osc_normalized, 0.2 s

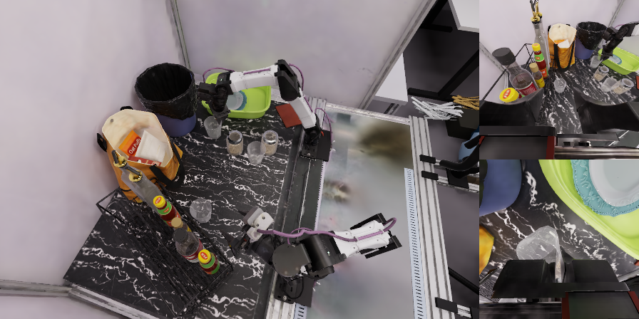R 449 -240 89, 27 -23 -94, -71 -71 -3, 6. L 213 281 344, 91 -41 -9, -41 -91 1, 69. Camera 142 451 972, 15 -49 -86, -96 -28 0

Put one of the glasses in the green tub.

[-0.016, -0.017, 0.186, 0.037, -0.031, 0.033, 1.00, 0.000, 0.000, 0.000, 0.000, 0.000, 0.000, -0.61]
